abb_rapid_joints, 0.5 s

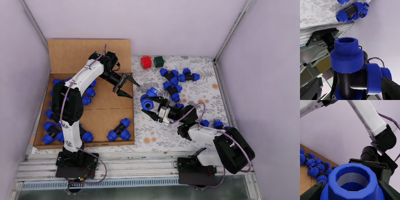R joints 36 75 20 72 -43 -31, 203 -21 276, 17 96 21, 70 -27 66, 56. L joints -19 110 97 -77 66 -50, 294 43 238, -30 -87 -40, 65 -49 58, 63. Camera -182 3 989, 50 -5 -87, 3 -100 7
T_ROB_R: MoveAbsJ [35.5,74.6,19.8,71.8,-43.3,-30.9], vmax, fine, tool0;
T_ROB_R: g_MoveTo 55.9;
T_ROB_L: MoveAbsJ [-19.0,110.2,97.4,-77.3,66.0,-50.2], vmax, fine, tool0;
T_ROB_L: g_MoveTo 63.1;

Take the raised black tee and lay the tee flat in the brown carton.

T_ROB_R: MoveAbsJ [35.5,74.6,20.0,71.3,-43.3,-30.9], vmax, fine, tool0;
T_ROB_R: g_MoveTo 40.2;
T_ROB_L: MoveAbsJ [-20.7,108.7,92.8,-71.3,66.8,-54.3], vmax, fine, tool0;
T_ROB_L: g_MoveTo 92.7;
